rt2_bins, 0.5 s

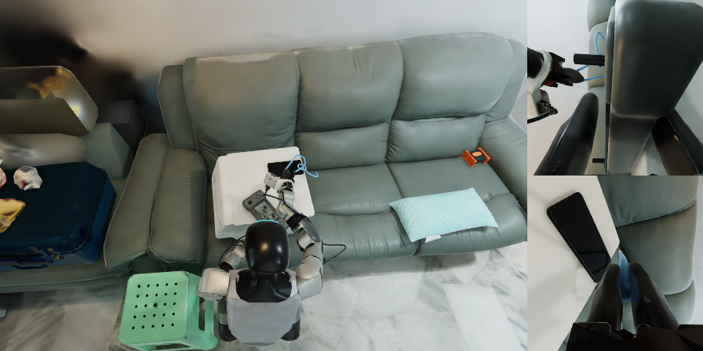R 476 -102 851, 90 -5 -43, 39 -33 86, 6. L 289 -18 755, 74 -67 -2, 1 5 -100, 42. Camera -156 -20 1904, 51 1 -86, -2 -100 -2

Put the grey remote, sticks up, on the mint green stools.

0 128 128 128 128 128 128 255 128 130 130 129 128 130 255
